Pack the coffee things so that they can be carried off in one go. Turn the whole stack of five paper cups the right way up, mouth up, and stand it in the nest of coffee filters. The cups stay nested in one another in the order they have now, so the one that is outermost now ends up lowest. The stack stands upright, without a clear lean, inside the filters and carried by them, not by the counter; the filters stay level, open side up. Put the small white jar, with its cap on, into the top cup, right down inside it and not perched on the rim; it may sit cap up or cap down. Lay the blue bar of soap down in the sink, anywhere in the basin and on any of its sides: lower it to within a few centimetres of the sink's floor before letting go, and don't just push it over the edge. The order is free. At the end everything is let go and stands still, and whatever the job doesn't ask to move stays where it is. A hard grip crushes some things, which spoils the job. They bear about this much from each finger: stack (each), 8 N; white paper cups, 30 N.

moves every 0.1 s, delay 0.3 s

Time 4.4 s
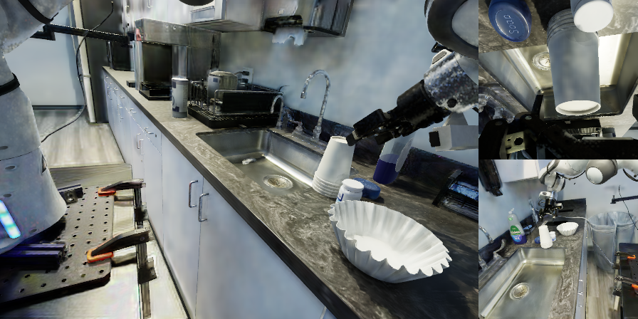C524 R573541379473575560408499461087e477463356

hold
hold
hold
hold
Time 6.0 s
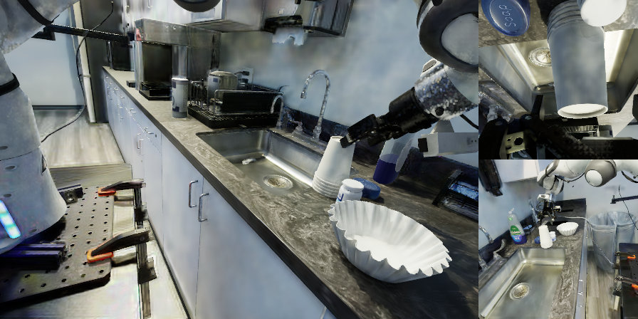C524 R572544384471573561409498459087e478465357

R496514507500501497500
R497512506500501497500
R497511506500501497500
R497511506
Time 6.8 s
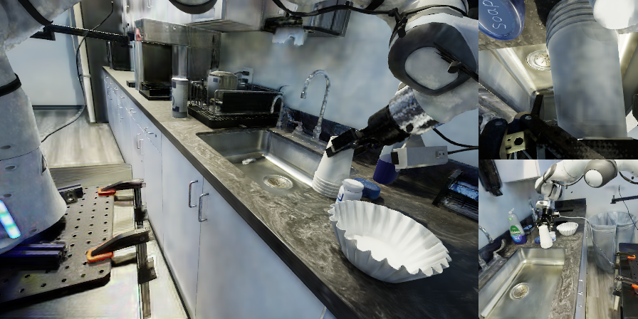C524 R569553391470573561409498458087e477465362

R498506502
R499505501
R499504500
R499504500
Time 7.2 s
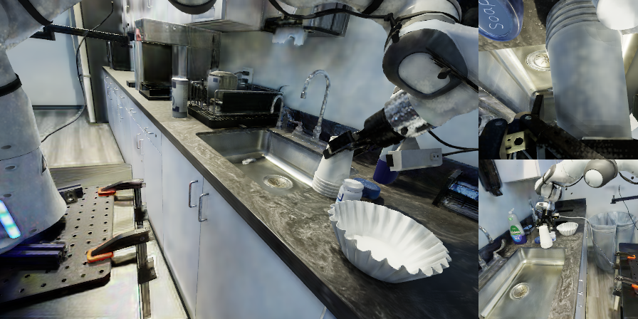C524 R568555393470573561409498458087e476466363

R499504500
R498502501
R498499501
R498496500
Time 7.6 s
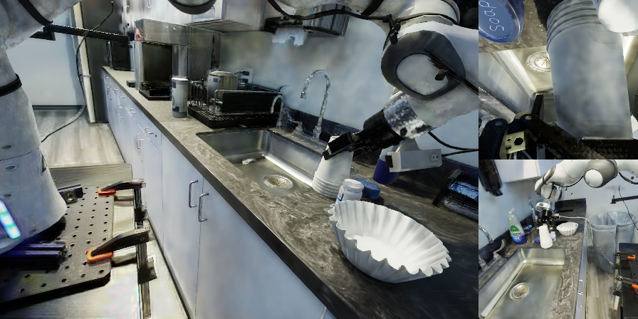C524 R569556393471574561409498458087e476466363

R499496499
R499497499
hold
hold
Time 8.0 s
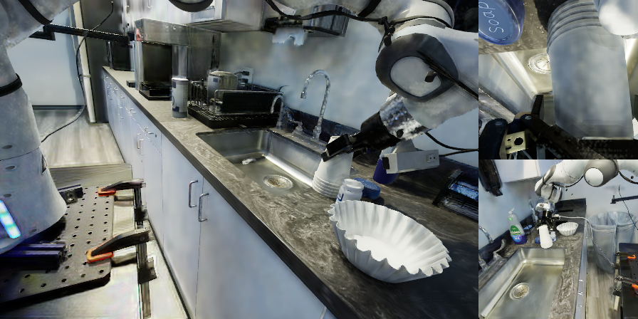C524 R568557394472574561409500459087e476464364

hold
hold
hold
hold
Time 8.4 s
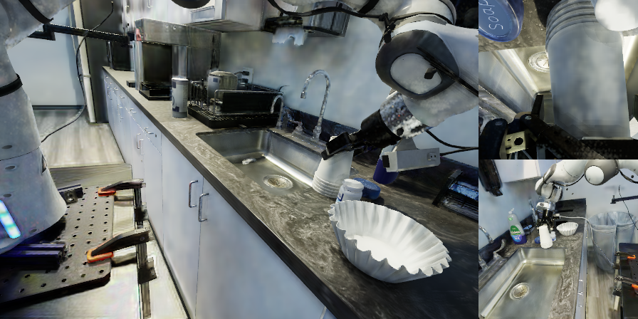C524 R568556393473574561409500459087e475463364

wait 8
R501501499500500500482
R501501499500500500482
R501501499500500500486
hold
hold
hold
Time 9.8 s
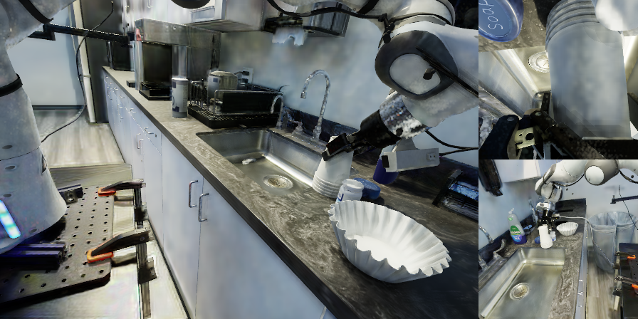C524 R568556393473574561409500459073e475463364

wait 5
R500496500
R499492502
R497478504498501500500
R495465507496501499500
R489453508492504498500
R484444509489506497500
R476449506485510496500
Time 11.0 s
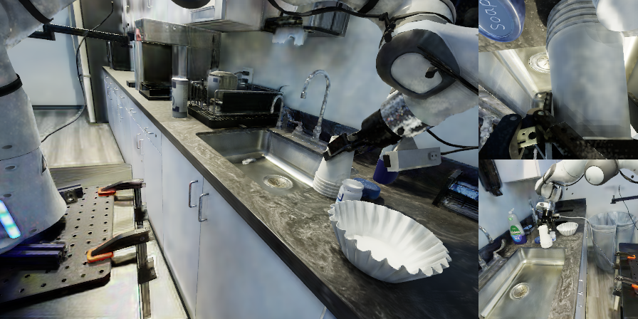C524 R568555393473575561409500459071e474462364

R468458503483512495500
R462472498481513495500
R458483494481514496500
R457492490480514496500
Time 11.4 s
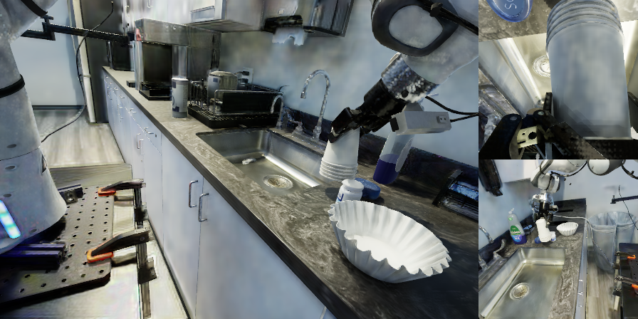C524 R569543394479584551408501461071e467454368

R458498487480514496500
R460503486480514496500
R461505485480513497500
R463509484479513497500
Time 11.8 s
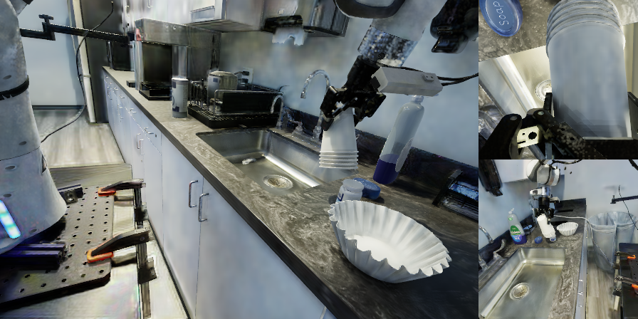C524 R563538391491595530404500471071e453442374

R465511483479513497500
R467515483478512497500
R468518482478512497500
R470522481477512498500
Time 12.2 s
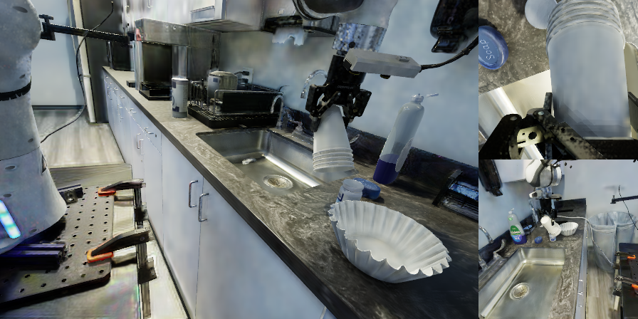C524 R556539387498600506402500480071e443437378

R473525478476513498500
R476528477475512498500
R478529476473512497500
R479530475473512497500
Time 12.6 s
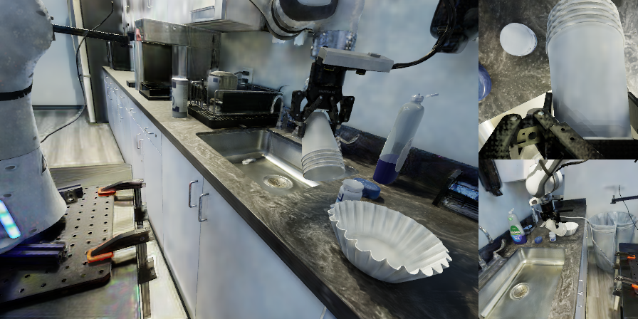C524 R549544383500599483401498488071e436438385

R479530475472511498500
R480530476473511499500
R480529478473511499500
R483527482475510500500
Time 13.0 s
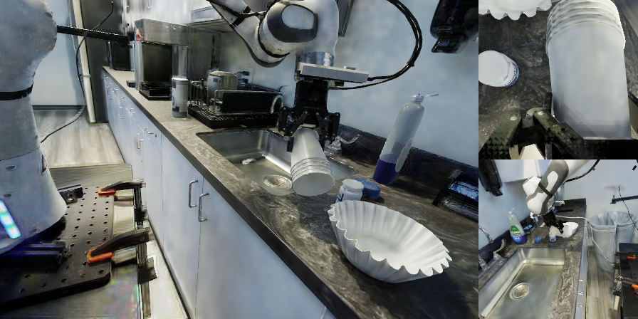C524 R544553378500591459400498497071e434446395

R486523485477509500500
R489516489482508499500
R492512491484507499500
R493508492486507499500
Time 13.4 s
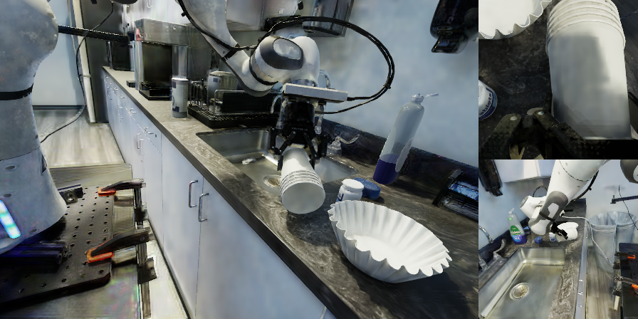C524 R539563372497578438400498503071e433458405

R493506494488506500500
R494504495490506500500
R494504495491506499500
R495503496491506499500
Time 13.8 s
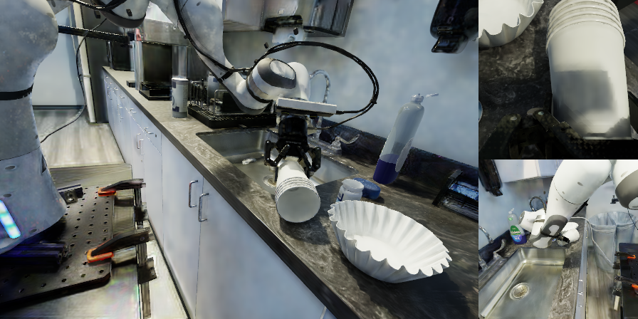C524 R538569370495567426400499505071e434469411

R495502496491505499500
R494502497493505499500
R494502497494505499500
R494500497496505499500
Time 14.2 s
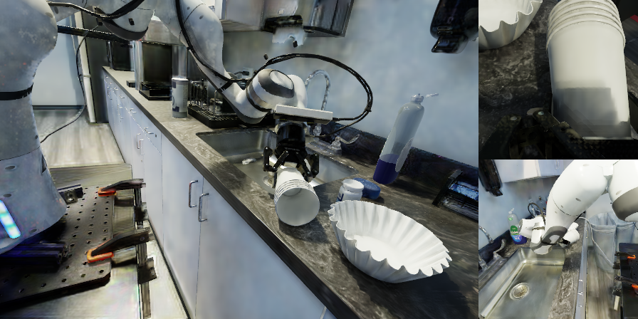C524 R537571370494561421400499506071e435475412

R494499498498506499500
R494499498499506498500
R493499498499506498500
R493499498499505498500
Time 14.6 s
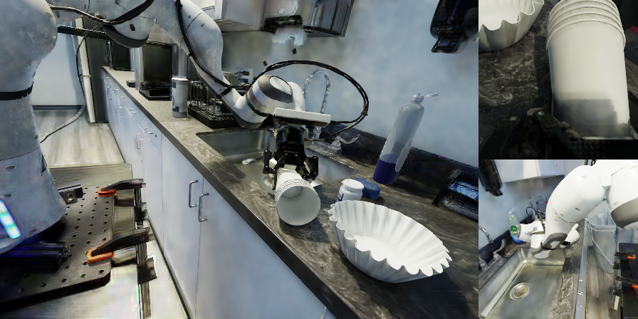C524 R538572369494556417400498506071e435479413

R493499498500504499500
R494499499
R495499500
R496499501
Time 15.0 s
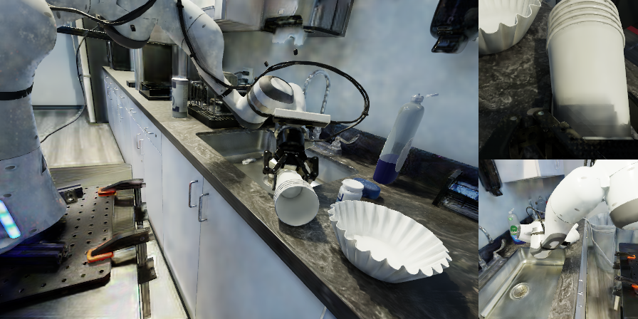C524 R538572369493555417400500508071e436479413

R497499501
R497499502
R498499502
R498499501
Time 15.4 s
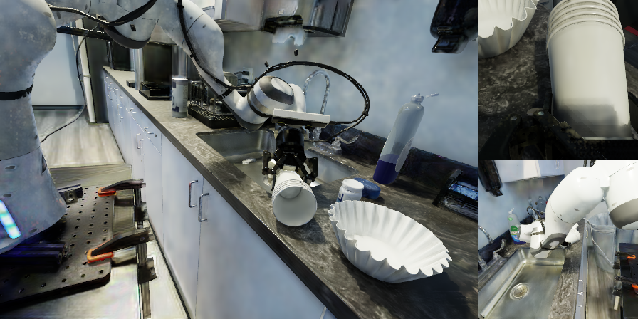C524 R537572368492555417401500510071e436479413

hold
hold
hold
hold
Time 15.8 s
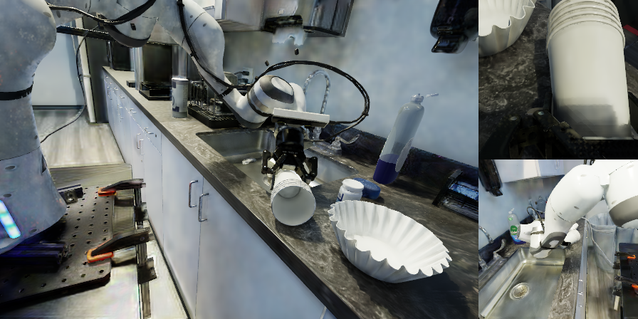C524 R536572369491555417401500510071e436478413

hold
hold
hold
hold
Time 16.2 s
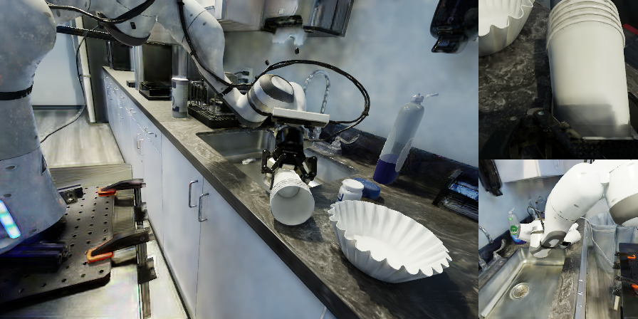C524 R536572369491556418401499511071e436478413

hold
R502500500499499500517
R502500500499499500517
R502500500500499499514
R501500501500500499505
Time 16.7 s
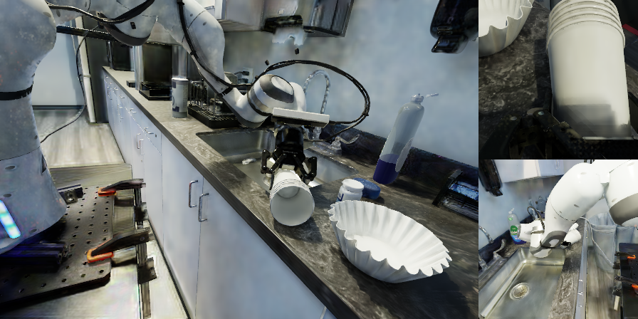C524 R536572369491556418401499511072e436478413

hold
hold
hold
hold
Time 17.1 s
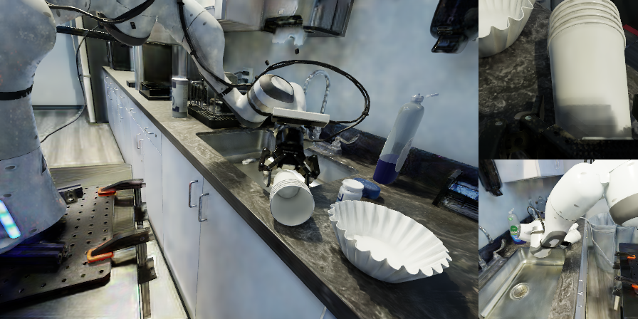C524 R536572369491556417401500511087e436478413

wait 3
R501500499502500500500
R501500499503500500500
R500500498509500500500
R498501499514500499500
R496500499520501499500
R494499499525500500500
R492498500528500501500
